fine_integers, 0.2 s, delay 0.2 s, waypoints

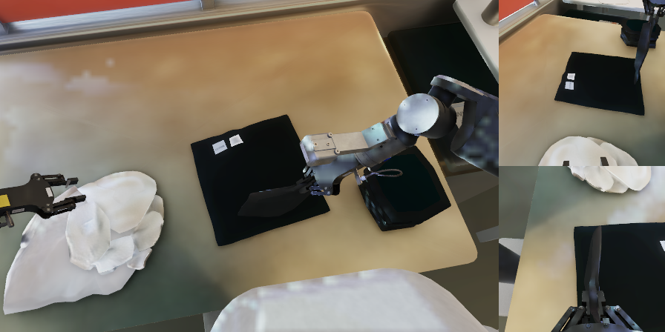R 315 -90 230, -4 61 -79, 100 6 0, 9. L 389 373 225, 29 -73 -62, -93 -37 0, 38. Camera 116 58 840, 39 -7 -92, -17 -98 0
31533,-8953,22994,-17812,-18944,-6051,887,38896,37348,22478,20303,-13791,9796,3842

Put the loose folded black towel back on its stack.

28802,-17801,25178,-18357,-18535,-6244,0,38891,37361,22504,20345,-13733,9852,3896
